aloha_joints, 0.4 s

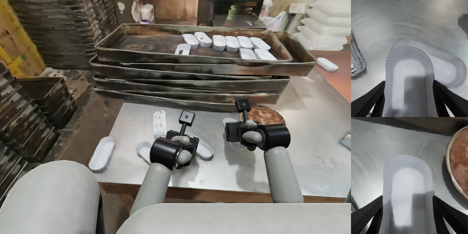R joints 20 10 -6 -141 2 73 1, 502 -162 95, 70 6 -71, 10 -100 0, 58. L joints 24 12 -30 -144 -11 73 1, 447 28 92, 66 -24 -71, -36 -93 -2, 57. Torso joints 705. Base. Camera 63 60 606, 71 1 -71, 0 -100 -1
[0.424, 0.208, -0.516, -2.505, -0.185, 1.272, 0.015, 0.63, 0.357, 0.177, -0.102, -2.457, 0.033, 1.276, 0.011, 0.65, 0.705, 0.000, 0.000, 0.000]

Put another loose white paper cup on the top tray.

[0.223, 0.098, -0.422, -2.451, -0.147, 1.375, -0.047, 0.62, 0.205, 0.095, -0.101, -2.457, 0.036, 1.356, 0.032, 0.63, 0.705, 0.000, 0.000, 0.000]
